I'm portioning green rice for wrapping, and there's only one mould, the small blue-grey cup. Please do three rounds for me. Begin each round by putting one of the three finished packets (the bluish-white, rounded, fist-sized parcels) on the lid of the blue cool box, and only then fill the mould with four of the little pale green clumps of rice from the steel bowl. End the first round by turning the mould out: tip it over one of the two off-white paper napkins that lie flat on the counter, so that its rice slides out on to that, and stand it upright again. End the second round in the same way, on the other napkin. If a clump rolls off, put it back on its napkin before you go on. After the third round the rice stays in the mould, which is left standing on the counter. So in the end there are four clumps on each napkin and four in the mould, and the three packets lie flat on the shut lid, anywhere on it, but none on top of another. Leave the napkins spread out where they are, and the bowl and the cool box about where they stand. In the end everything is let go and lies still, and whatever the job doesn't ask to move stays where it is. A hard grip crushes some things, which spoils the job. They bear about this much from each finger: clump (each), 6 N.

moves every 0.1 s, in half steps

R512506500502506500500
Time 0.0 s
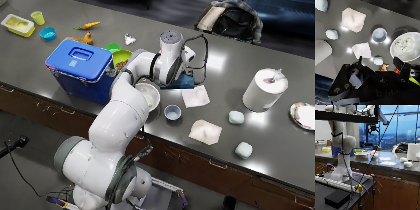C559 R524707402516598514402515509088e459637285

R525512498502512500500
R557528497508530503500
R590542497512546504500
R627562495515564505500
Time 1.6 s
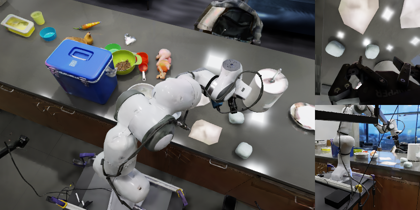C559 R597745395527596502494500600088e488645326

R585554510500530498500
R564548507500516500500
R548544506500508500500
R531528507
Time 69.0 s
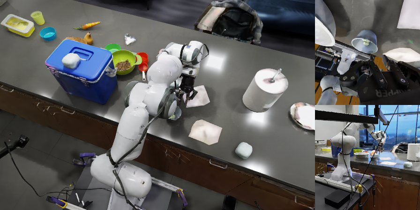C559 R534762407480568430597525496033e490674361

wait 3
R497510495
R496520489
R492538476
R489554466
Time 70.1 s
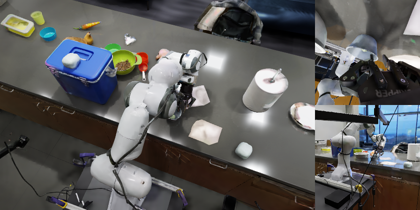C559 R532773401478566428596526495033e491674361

R490512472507500497500
R491500478507498497500
R494494485507498497500
R496492489507498497500
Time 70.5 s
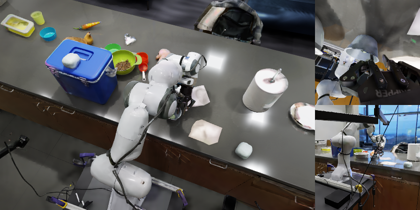C559 R532774399478566428596526495033e490673361

R496494489507498497467
R496498489507498497467
R494498487504498499469
R492500485500498500480
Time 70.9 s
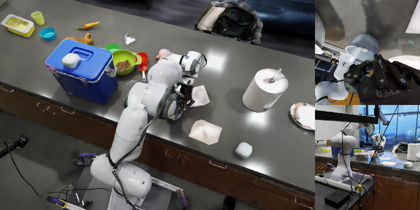C559 R532773399479569431597525496008e490670359

R494504487498500500490
R496508489498500500494
R501506494498500500494
R502506498498500500494
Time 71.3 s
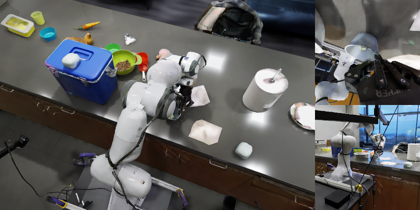C559 R531773398479569431597525496006e489669358

R502506500
R502506500
R502506500
R502506500
R502488500
R502472500
R512442498
R523414498
R535410496512488502494
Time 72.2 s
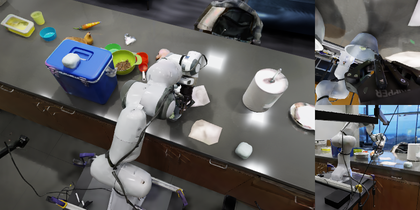C559 R532771397479569430597524495006e489668358

R547420498524476502494
R564436492536464502494
R578454484544458501494
R585464476548456502494
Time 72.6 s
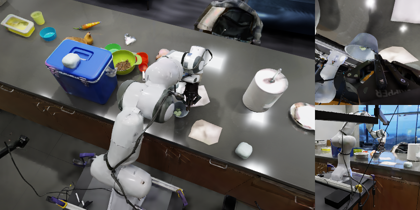C559 R543763399490580441597522514006e487659350

R588468468550454504494
R589468466550454504494
R588468468550452502494
R588468470553450501494
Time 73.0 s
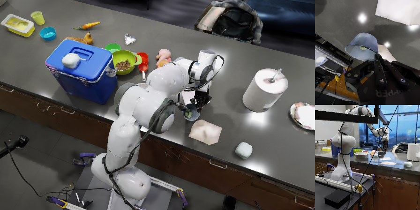C559 R559761396500593463591516539006e487650338

R583470473553450501494
R573472476555454501494
R562476478556458503494
R548480482554466507494
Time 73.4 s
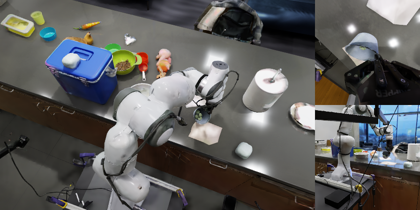C559 R572760393504599491580502559006e487645327

R535484482553472509494
R523488486549480510494
R514490488547486510494
R510490491543490509494
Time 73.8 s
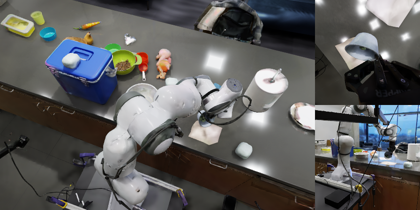C559 R576761390498599516576491564006e488644322

R507490495543492509494
R505488497543494511494
R505488497543494511494
R505488497543494511494
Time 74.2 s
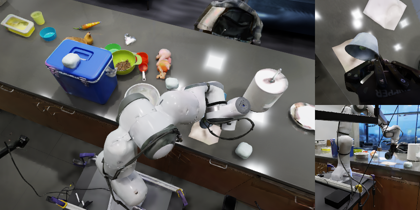C559 R578763387492593536577483561006e490644319

R502490498545494511494
R500492502548492514494
R501494504550492514494
R505494505546492514494
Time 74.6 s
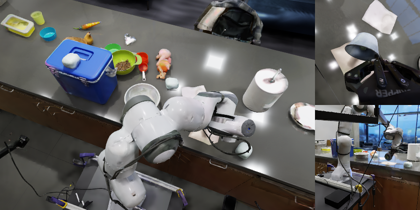C559 R577764384487582555579475556006e492644317

R509494508543492511494
R510492512541492511494
R512488516541492509494
R513486518541492509494
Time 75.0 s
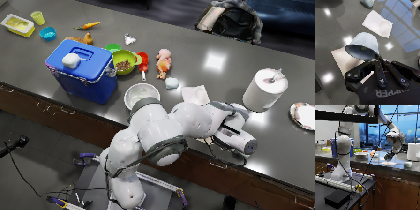C559 R576767382481570569581471551006e497646316

R519484519541494509494
R521484520539494509494
R523484520537494506494
R523482520536494506494
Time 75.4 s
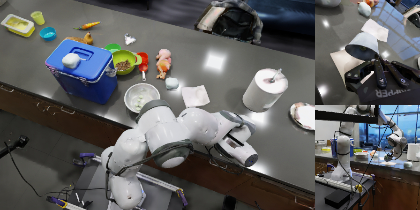C559 R576768382478557579583469546006e503649316

R523480520536494506494
R525480520536494506494
R525480520536494504494
R525480518536496504494
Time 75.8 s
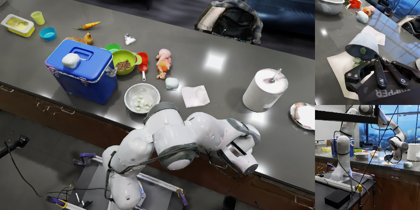C559 R576768382475545586584467542006e508653315

R523478518536496504494
R523476520536496504494
R523474520536496504494
R523470522532496503494
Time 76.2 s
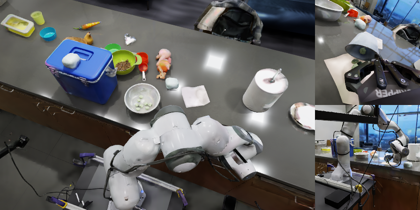C559 R576768383474533591586465537006e513656315

R520466524530496503494
R521466522522496500494
R521468520517496497494
R522470516513496496494
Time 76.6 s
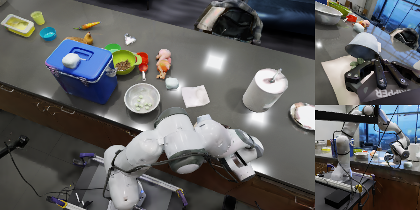C559 R576767384473527593587465535006e516658314

R520470515513496496494
R520472513513496496494
R520474511513496496494
R519480509509498495494
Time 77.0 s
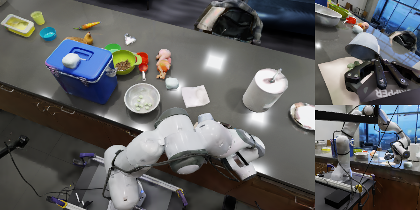C559 R577764385472524593586463535006e516659314

R513490504507498497494
R506496503
hold
hold
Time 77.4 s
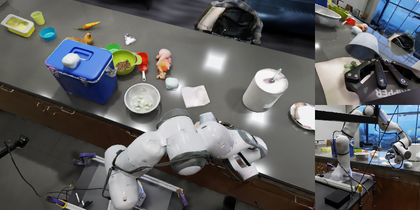C559 R579764385472522593585461535006e518660314

hold
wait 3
R497492506488500496494
R494486513479500492494
R487470528454502484494
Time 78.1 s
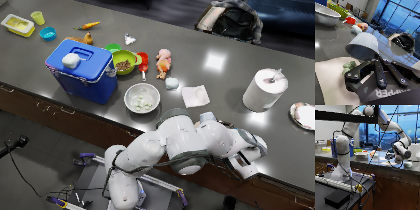C559 R579763386472523593585460535006e517660314

R479456541431502478494
R466444545417500474494
R461434540415502472494
R462444524420504470494
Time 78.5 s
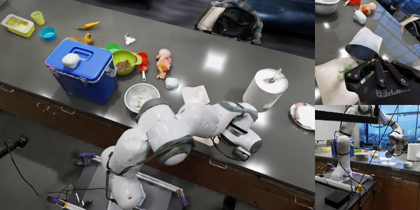C559 R578757396476560576579467552006e501649318

R468462507424506471494
R475482494427506474494
R481492491429506474494
R483496493434506473494
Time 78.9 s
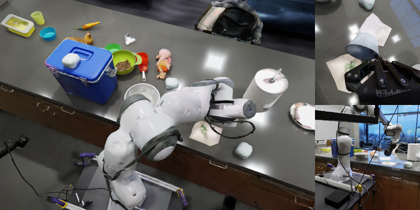C559 R575754398485587547575479563006e490643319

R486492498438506473494
R484490501439506474494
R483486503439506474494
R477486506437510475494
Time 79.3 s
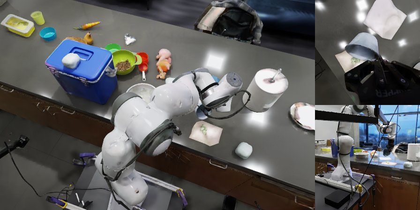C559 R571754399497599516574491567006e486643321

R465488504435514479494
R443496503427532486494
R427506502422548491494
R411516501420558493495
